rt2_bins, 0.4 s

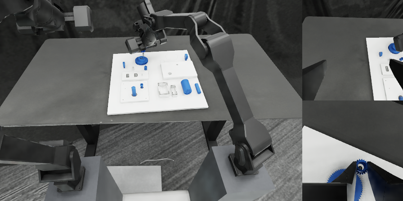R 565 15 64, 57 25 -78, 41 -91 0, 12. L 357 245 276, 75 -1 -66, -1 -100 0, 86. Camera -171 32 533, 65 -4 -76, -8 -100 -1

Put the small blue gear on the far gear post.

0 129 127 119 128 128 128 236 128 128 128 128 128 128 0
